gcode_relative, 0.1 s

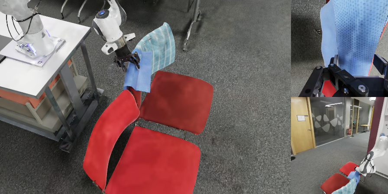R 561 33 758, 42 -4 -91, 90 18 41, 74. Camera 938 -782 1705, -21 56 -80, 94 35 0

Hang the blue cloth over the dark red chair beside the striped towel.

G91 G1 X2.0 Y-0.2 Z-0.2 A-0.1 B0.0 C-0.1 S81.2
